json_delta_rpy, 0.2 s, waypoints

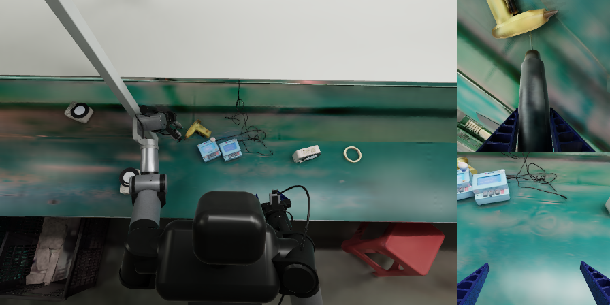R 247 -212 151, 81 14 -57, 16 -99 -2, 103. L 616 281 158, 44 -10 -89, -57 74 -37, 35. Camera 45 -18 1282, 34 -1 -94, 2 -100 1

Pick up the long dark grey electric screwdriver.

{"left": {"position": {"x": -3.9, "y": -4.1, "z": 3.9}, "rotation": {"roll": 1.9, "pitch": 1.7, "yaw": -2.0}, "grip": 0.00}}
